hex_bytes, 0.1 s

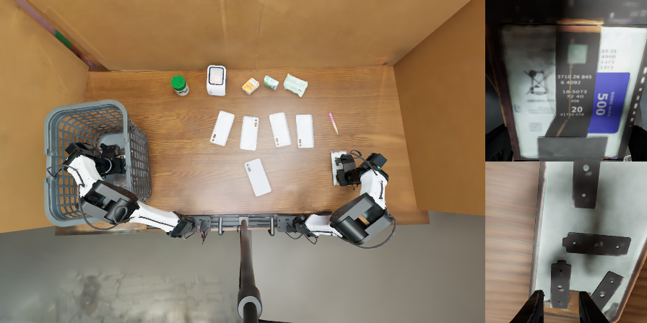R 452 984 69, -1 100 3, 98 0 18, 24. L -563 958 106, 2 100 -2, 100 -2 10, 76. Camera 1019, 0 99 15, 100 0 0

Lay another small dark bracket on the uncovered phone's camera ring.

800800800800800800C0180A7FB7C382282280545F
